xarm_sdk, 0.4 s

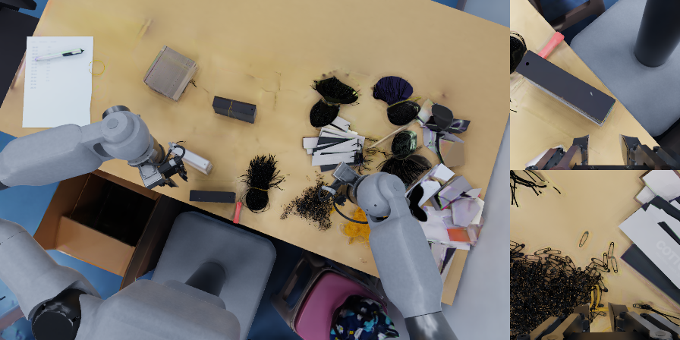R 478 -264 52, 5 17 -99, 96 -27 0, 16. L 331 142 140, -17 -28 -94, -77 64 -5, 27. Camera 337 -68 1137, 10 3 -99, 36 -93 0
right.set_servo_cartesian([478.3, -264.4, 52.4, -180.0, -9.9, 74.5])
right.set_gripper_position(159)
left.set_servo_cartesian([331.1, 141.8, 139.8, -176.8, -18.8, -131.0])
left.set_gripper_position(260)

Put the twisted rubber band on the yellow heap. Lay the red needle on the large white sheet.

right.set_servo_cartesian([478.4, -264.2, 52.6, -180.0, -9.9, 74.8])
right.set_gripper_position(154)
left.set_servo_cartesian([310.7, 24.3, 132.2, -178.4, -5.1, -158.2])
left.set_gripper_position(239)
